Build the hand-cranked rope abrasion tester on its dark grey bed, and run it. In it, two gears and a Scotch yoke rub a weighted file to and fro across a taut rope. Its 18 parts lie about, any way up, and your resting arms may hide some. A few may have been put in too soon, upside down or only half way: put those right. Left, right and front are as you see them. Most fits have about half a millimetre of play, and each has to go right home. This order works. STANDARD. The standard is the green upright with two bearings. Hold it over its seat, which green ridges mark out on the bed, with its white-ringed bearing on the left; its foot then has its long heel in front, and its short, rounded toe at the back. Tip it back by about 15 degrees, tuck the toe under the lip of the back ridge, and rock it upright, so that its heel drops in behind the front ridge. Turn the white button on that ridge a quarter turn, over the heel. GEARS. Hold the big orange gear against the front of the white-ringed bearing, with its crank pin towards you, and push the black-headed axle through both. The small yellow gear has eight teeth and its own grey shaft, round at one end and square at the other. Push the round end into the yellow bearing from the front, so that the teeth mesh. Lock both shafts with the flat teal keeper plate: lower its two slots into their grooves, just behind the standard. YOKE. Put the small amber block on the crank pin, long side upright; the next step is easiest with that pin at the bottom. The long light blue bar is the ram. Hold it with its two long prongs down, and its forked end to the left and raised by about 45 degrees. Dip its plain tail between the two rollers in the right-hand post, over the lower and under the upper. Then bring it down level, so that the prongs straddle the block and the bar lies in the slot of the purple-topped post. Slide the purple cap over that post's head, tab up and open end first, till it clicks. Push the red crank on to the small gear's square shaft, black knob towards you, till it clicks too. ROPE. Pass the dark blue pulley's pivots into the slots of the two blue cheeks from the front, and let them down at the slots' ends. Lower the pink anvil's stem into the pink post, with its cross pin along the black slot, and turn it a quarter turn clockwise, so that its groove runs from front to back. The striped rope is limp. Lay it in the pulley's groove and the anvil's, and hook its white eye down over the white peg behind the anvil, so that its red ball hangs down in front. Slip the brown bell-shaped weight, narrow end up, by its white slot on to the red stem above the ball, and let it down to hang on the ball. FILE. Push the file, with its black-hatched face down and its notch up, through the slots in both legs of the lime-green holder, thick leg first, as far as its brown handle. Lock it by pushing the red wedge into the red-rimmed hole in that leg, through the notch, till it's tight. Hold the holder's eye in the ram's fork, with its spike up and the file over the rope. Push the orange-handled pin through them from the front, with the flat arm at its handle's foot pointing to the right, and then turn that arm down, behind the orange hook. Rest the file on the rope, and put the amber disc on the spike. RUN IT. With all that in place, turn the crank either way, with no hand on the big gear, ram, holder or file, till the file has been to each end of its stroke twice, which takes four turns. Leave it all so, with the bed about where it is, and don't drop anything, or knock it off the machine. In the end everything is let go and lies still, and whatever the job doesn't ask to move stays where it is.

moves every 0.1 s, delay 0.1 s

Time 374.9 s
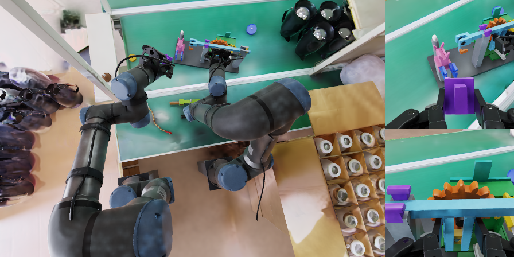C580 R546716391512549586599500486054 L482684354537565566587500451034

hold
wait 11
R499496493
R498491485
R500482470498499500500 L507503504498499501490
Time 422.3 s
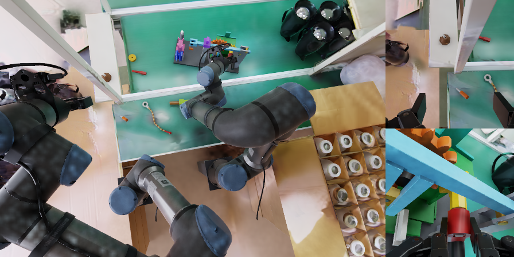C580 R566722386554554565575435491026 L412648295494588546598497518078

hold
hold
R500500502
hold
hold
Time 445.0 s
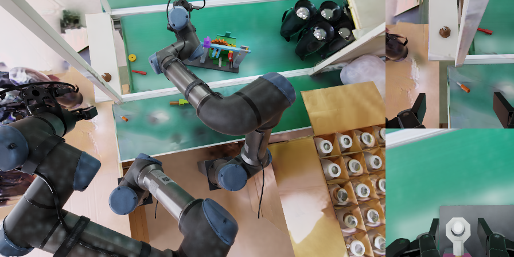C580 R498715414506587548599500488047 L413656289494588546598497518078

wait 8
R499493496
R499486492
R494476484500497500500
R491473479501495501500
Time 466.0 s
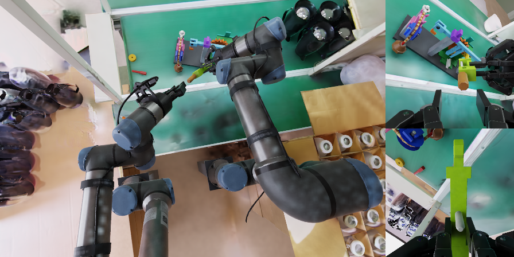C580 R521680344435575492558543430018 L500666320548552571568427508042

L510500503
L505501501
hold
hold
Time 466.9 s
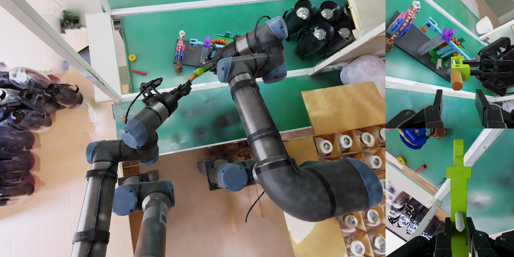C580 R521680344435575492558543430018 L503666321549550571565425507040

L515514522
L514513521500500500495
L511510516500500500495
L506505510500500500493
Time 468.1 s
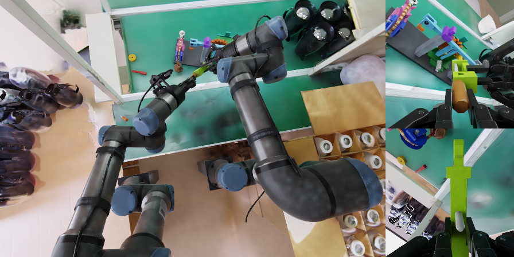C580 R521680345435575492558543430018 L509673331549550571566425507019

L500499500500500500481
hold
hold
hold
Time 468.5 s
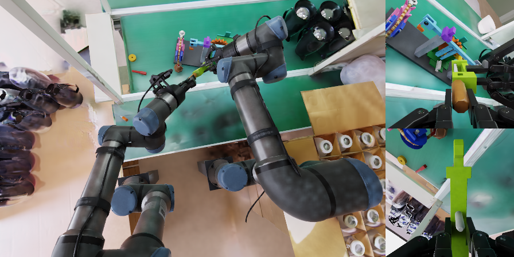C580 R521680345435575492558543430018 L509673331549550571566425508019

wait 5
L498498497
L496497494
L495495492
L495495492
L494495492
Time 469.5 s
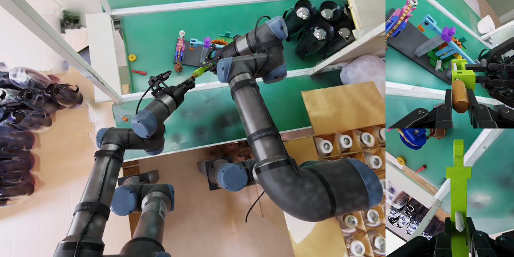C580 R521680344435575492558543430018 L508671328549550571566425507019

L494495492
L494495492
L494495492
L494495492
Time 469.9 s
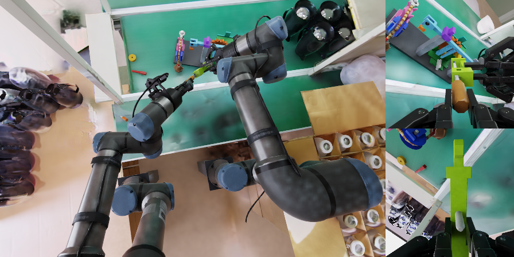C580 R521680344435575492558543430018 L506669325549550571565425507019

L494495493
L494495493
L494495492
L496497494
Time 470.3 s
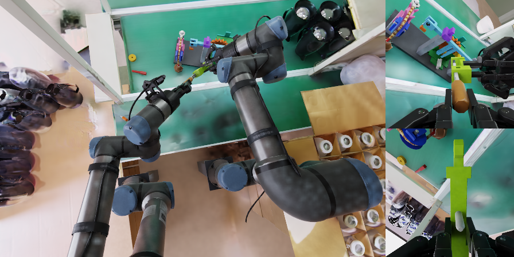C580 R521680344435575492558543430018 L504667323549550571565425507019

L496497494
L495497494
L494496492
L494496492
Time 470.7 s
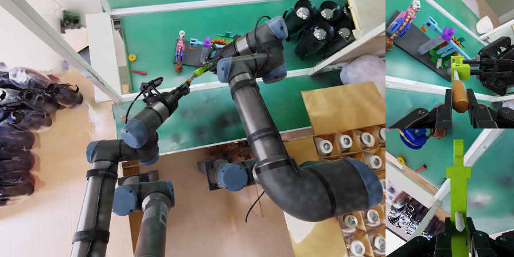C580 R521680344435575492558543430018 L503666320549550571565425507019

L494496492
L494495492
L494496492
L494496492
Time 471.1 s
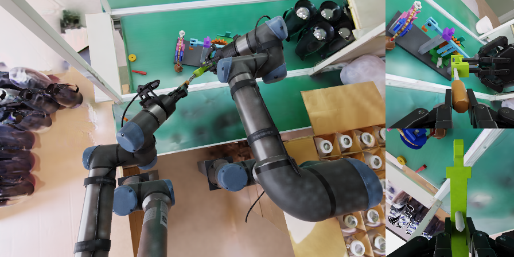C580 R521680344435575492558543430018 L501664317549550571565425507019

L494496492
L494495493
L495497494
L495497494
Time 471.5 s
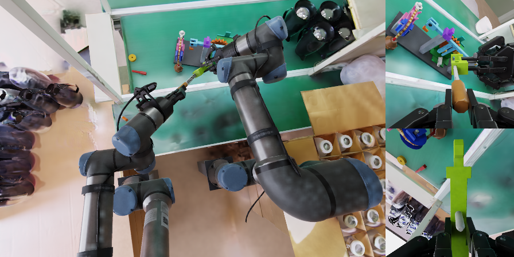C580 R521680344435575492558543430018 L499662315549550571565425507019

L495497493
L494495493
L494495492
L494495492
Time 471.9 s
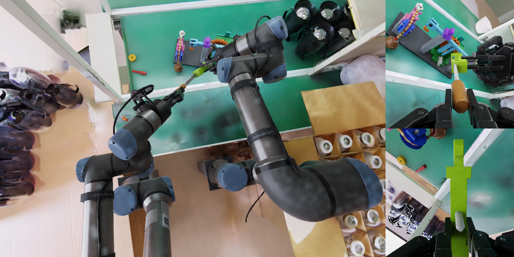C580 R521680344435575492558543430018 L497660312549550571565425507019

L494495492
L494496493
L494496492
L495496493
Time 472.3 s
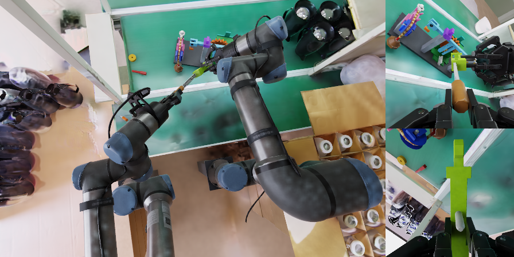C580 R521680344435575492558543430018 L495658309549550571566425507019

L495496493
L494496493
L494494493
L496496495
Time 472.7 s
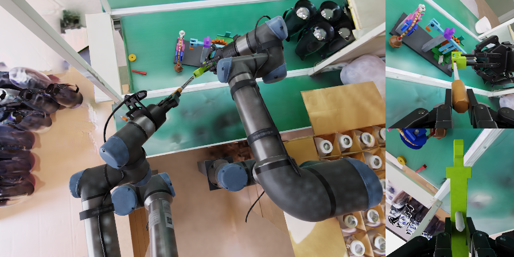C580 R521680344435575492558543430018 L493657306549550571565425507019

L498497498
hold
hold
hold
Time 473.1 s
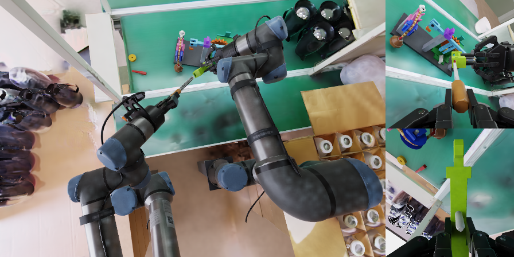C580 R521680344435575492558543430018 L493656306549550571565425507019

hold
L500500500503502504490
L500500500505504507490
L500500500511511516490
L500502500514515521490
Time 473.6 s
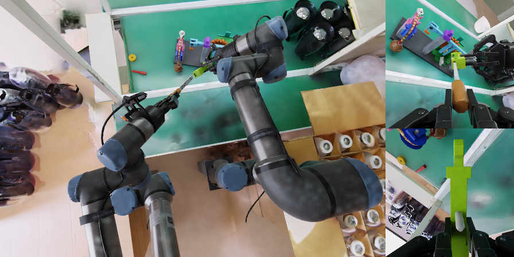C580 R521680344435575492558543430018 L493656306549550572572430500019

L500501500522523532490
L500500501526526538490
L500501501530530543490
L500501501530530544490
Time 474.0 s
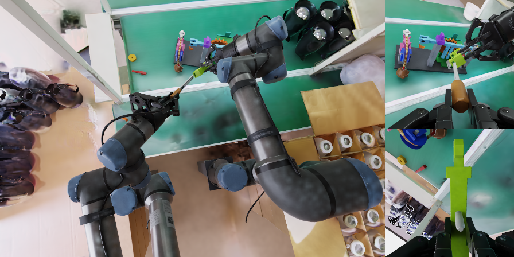C580 R521680344435575492558543430018 L493656306549550571587467464019

L500501500530531545490
L500502500530531545490
L500501500530531545490
L500500501530531544490
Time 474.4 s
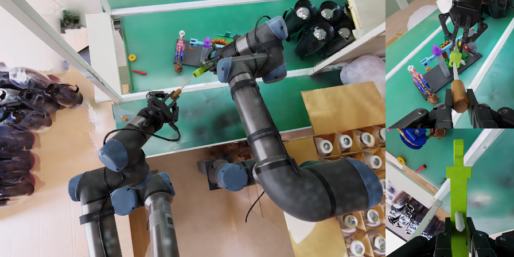C580 R521680344435575492558543430018 L492656306548551572560541431019

L500500501530531545490
L500500500530531545490
L500500500530530544490
L500500500529530543490
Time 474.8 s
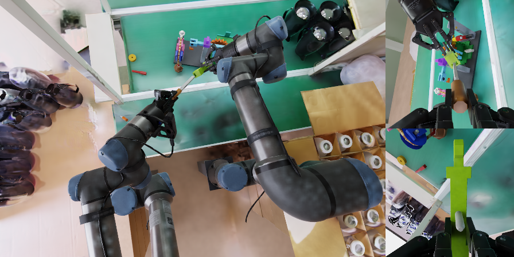C580 R521680344435575492558543430018 L492656306547550572496583444019

L500500500526527538490
L500500500523524534490
L500499501519518526490
L500501500515515522490
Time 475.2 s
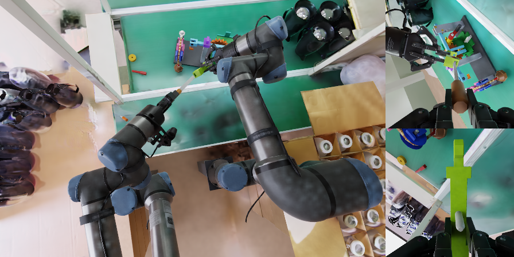C580 R521680344435575492558543430018 L492655307547550573446582480019

L500502500509509514490
L500502500506506510490
L500500500503503504490
hold
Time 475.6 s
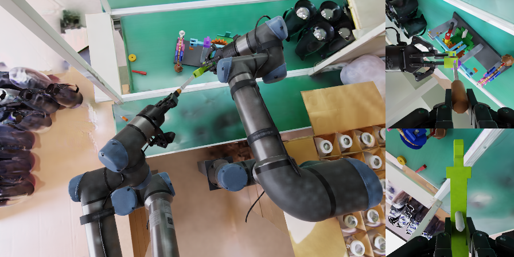C580 R521680344435575492558543430018 L492655307547549574433574493019

hold
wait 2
L500502501
L501502502
L501502502
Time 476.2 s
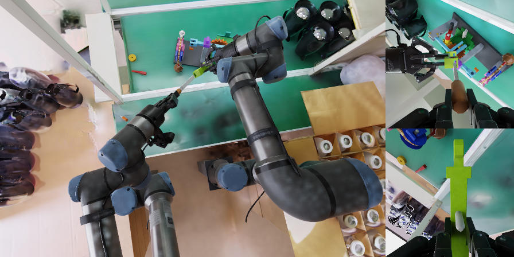C580 R521680344435575492558543430018 L492656307547549573433574493019

L502502502
L501502502
L502502502
L501501502
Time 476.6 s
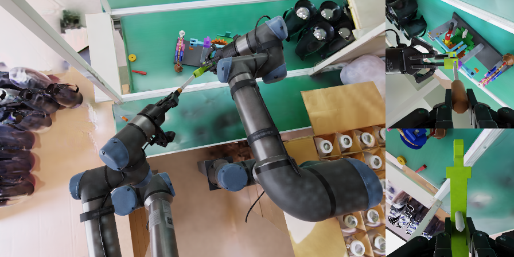C580 R521680344435575492558543430018 L492656308547549573433574493019

L502502502
L501502502
L502501502
L501501502
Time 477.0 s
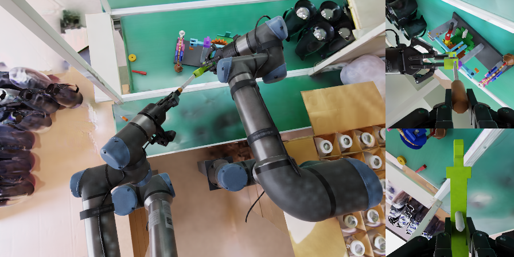C580 R521680344435575492558543430018 L493656308547549573433574493019

L502502503
L501501503
L502501502
hold
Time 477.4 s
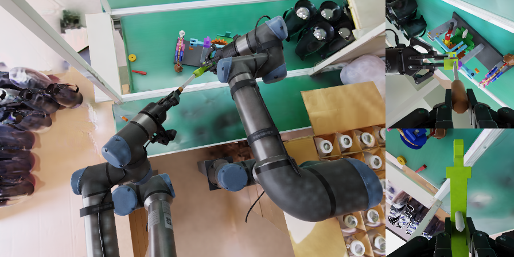C580 R521680344435575492558543430018 L493657309547549573433574493019

L501501501
L501501502
L501502502
L502502502
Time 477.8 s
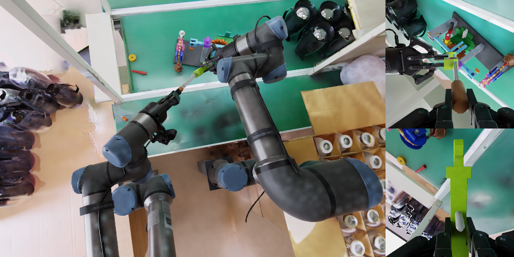C580 R521680344435575492558543430018 L494657310547549573433574493019

L501502502
L502501502
L501501502
L501501501
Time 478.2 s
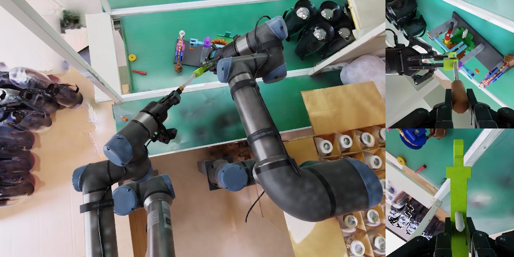C580 R521680344435575492558543430018 L494658310547549573433574493019

L501500502
L501501501
L502501502
hold
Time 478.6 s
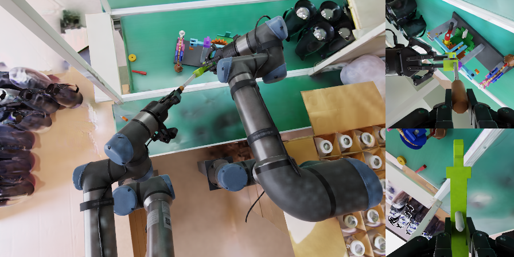C580 R521680344435575492558543430018 L494658311547549573433574493019

hold
hold
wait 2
L502501502
L503502505
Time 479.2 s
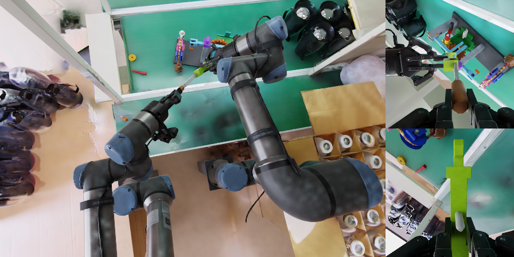C580 R521680344435575492558543430018 L495658311547549573433574493019

L504504507
L504504508
L504504506
L504504506
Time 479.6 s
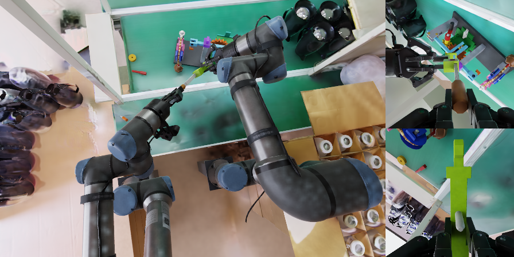C580 R521680344435575492558543430018 L496660314547549573433574493019

L504504506
L504504506
L504504506
L504504506
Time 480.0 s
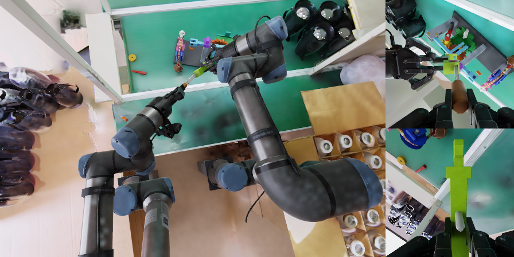C580 R521680344435575492558543430018 L498661316547549573433574493019

L504504506
L504504506
L504504507
L504504506
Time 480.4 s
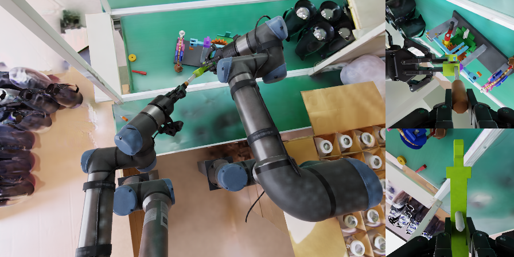C580 R521680344435575492558543430018 L499663318547549573433574493019

L504504506
L504504506
L504504506
L504504506
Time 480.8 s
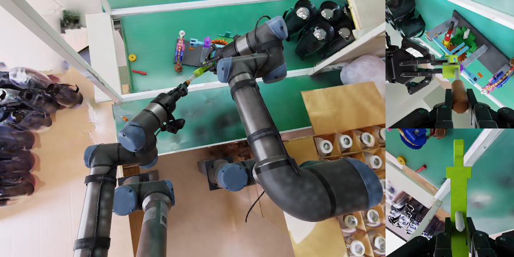C580 R521680344435575492558543430018 L501665320547549573433574493019

L504504506
L503503506
L504504506
L504504507
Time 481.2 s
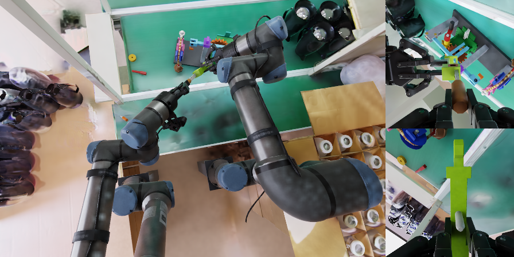C580 R521680344435575492558543430018 L502666322547549573433574493019

L504504506
L504504506
L504504506
L504504506
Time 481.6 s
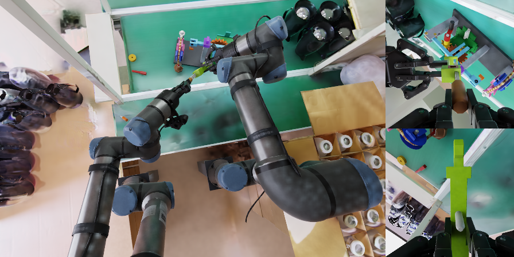C580 R521680344435575492558543430018 L504668325547549573433574493019

L504504506
L504504506
L504504506
L504504506
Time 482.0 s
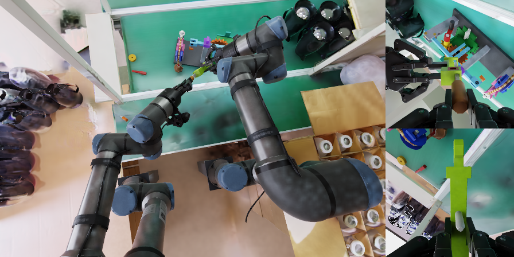C580 R521680345435575492558543430018 L505669327547549573433574493019

L504504507
L504504506
L503503505
L503503504
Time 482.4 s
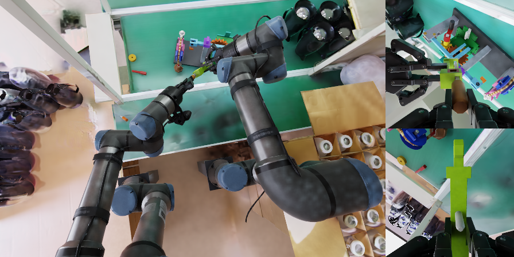C580 R521680345435575492558543430018 L507670329547549573433574493019

L502502504
L502502504
L502502503
L502503503
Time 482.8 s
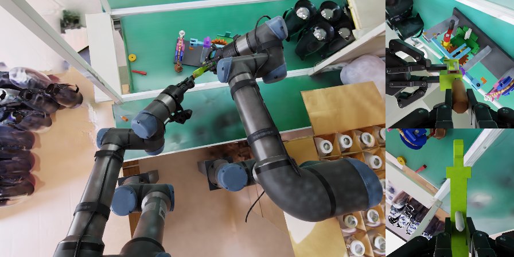C580 R521680345435575492558543430018 L507671330547549573433574493019

L502502503
L502502503
L502501503
L501501502
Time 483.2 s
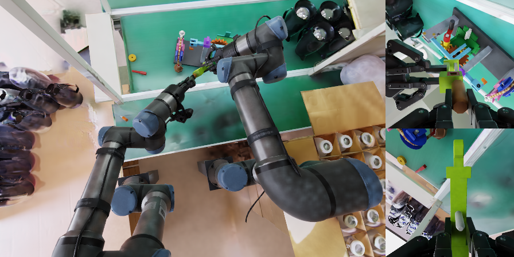C580 R521680344435575492558543430018 L508672331547549573433574493019

L501501502
L501501502
L501501502
hold
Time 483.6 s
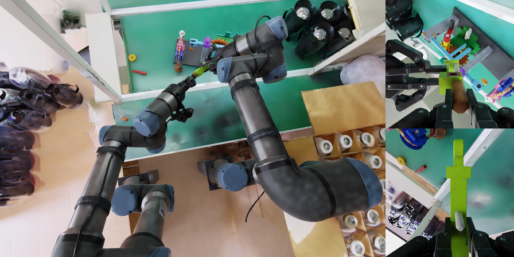C580 R521680345435575492558543430018 L509672332547549573433574493019

L500500500
hold
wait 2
L500500500500500500518
L500500500500500500518
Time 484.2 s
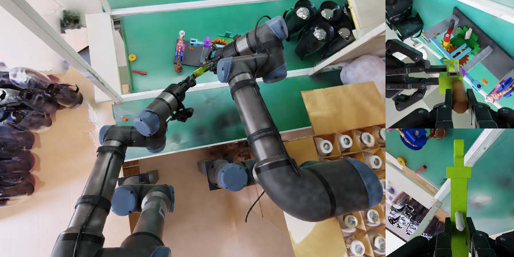C580 R521680345435575492558543430018 L509672332547549573433574493019

L500500500500500500518
L500500500500500500510
hold
hold
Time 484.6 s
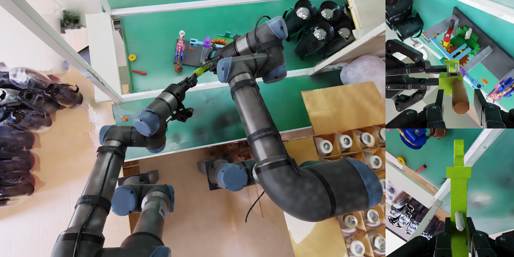C580 R521680344435575492558543430018 L509672332547549573433574493037

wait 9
L496496494
L492492489
L483488479499498499500
L477487475498496498500
L470498481493489494500
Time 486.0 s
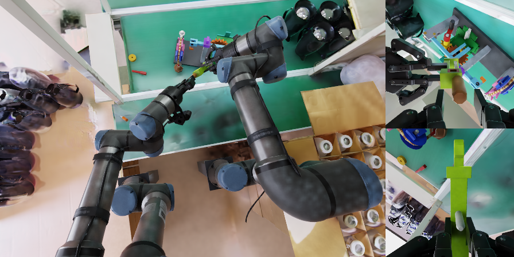C580 R521680344435575492558543430018 L504669326546550573434575491037

L467510492489484491500
L459526502482475486500
L452532504479470483500
L449538507478465479500
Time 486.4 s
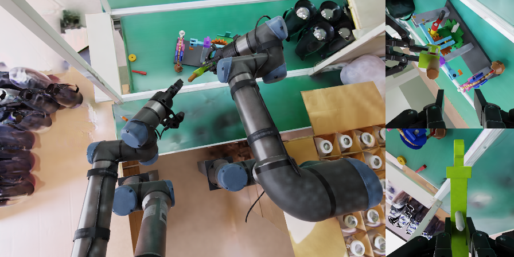C580 R521680344435575492558543430018 L492674324537556574449579466037

L451539509481463478500
L460539515490462475500
L467538519497461475500
L477538522506462475500
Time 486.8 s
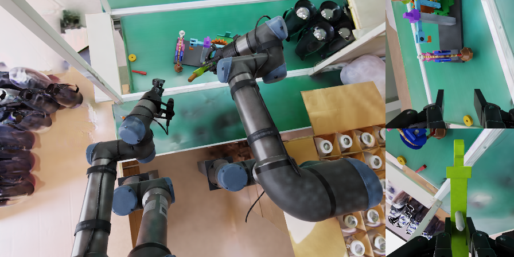C580 R521680344435575492558543430018 L475689329517561578503578438037

L483536524510462476500
L486536525513462476500
L486535525513462476500
L486534525513462477500
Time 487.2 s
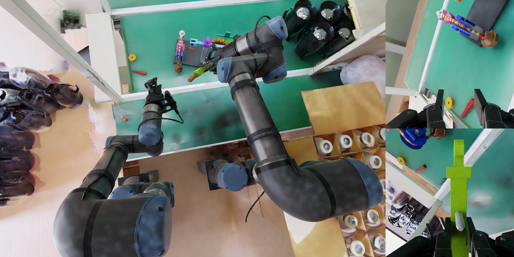C580 R521680344435575492558543430018 L469701338493547588552577463037

L487534525514462477500
L487534525514462477500
L487535524514462477500
L487535524514462477500
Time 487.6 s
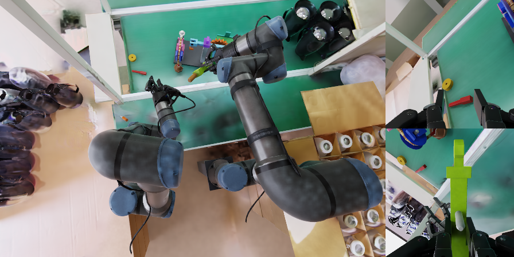C580 R521680344435575492558543430018 L464714347462538585579560509037

L486535524514461477500
L486535524514461477500
L487535524514462477500
L488534523513463478500
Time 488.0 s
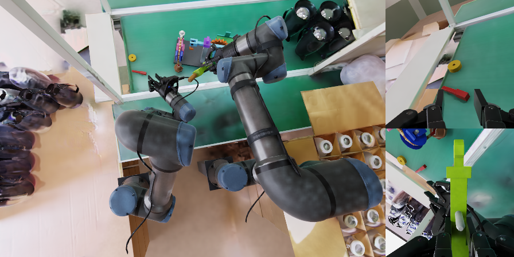C580 R521680344435575492558543430018 L459726356436539566576531557037

L488533522513464479500
L490527518511470482500
L491523515510475485500
L493515509506484490500
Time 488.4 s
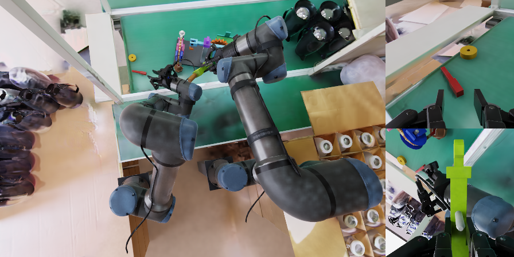C580 R521680344435575492558543430018 L456737363424548544552505585037

L495511506504489493500
L497506502501495497500
L499502502
hold
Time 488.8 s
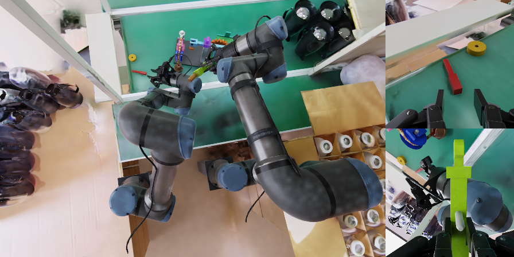C580 R521680344435575492558543430018 L455739365423551538544499590037

hold
hold
hold
L493502502500500501505
L487505504500501501505
